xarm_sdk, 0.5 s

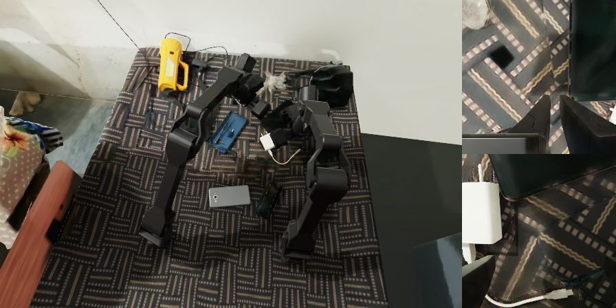R 393 -202 88, 26 7 -96, 48 -88 7, 79. L 498 -52 117, 29 -42 -86, -68 -72 12, 8. Camera -164 -16 897, 50 3 -87, 10 -99 2
right.set_servo_cartesian([393.1, -202.1, 87.7, 175.8, -15.3, 29.6])
right.set_gripper_position(785)
left.set_servo_cartesian([497.8, -52.3, 116.9, 171.7, -29.8, -39.2])
left.set_gripper_position(74)

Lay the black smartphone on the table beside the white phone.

right.set_servo_cartesian([476.6, -224.3, 80.2, 171.2, -19.2, 49.3])
right.set_gripper_position(845)
left.set_servo_cartesian([530.9, -108.5, 84.1, 167.9, -39.5, -45.8])
left.set_gripper_position(0)
